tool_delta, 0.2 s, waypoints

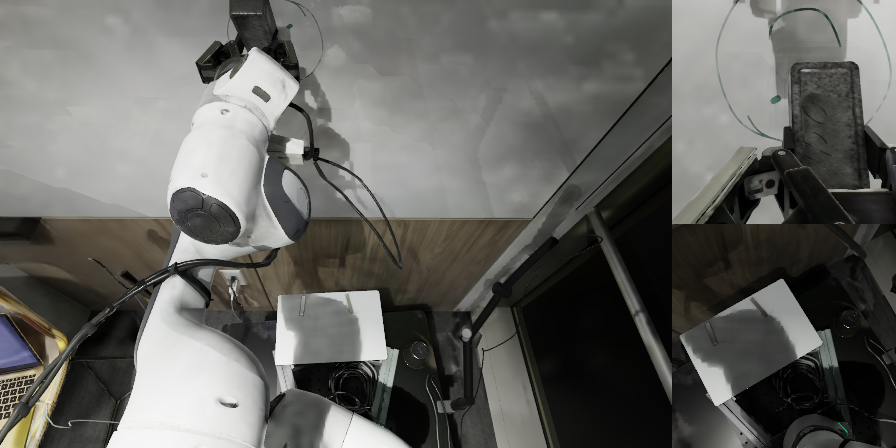R -119 311 534, 2 6 100, -100 1 2, 51. Camera 1054, 0 84 54, 100 0 0

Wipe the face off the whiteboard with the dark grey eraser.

R487500529501501501460
